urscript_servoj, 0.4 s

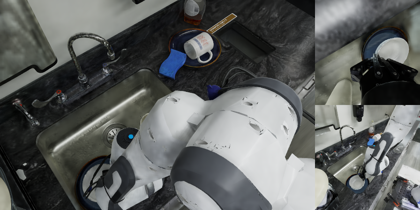R joints -4 25 19 -146 19 176 21, 445 135 -82, 7 18 -98, 48 86 20, 6. Camera 173 177 855, 40 -31 -86, -62 -79 0
servoj([-0.0737, 0.4318, 0.3293, -2.5504, 0.3239, 3.0750, 0.3699])
rq_move(238)

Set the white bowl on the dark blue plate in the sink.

servoj([-0.0949, 0.4429, 0.3421, -2.5549, 0.3232, 3.1038, 0.3509])
rq_move(255)
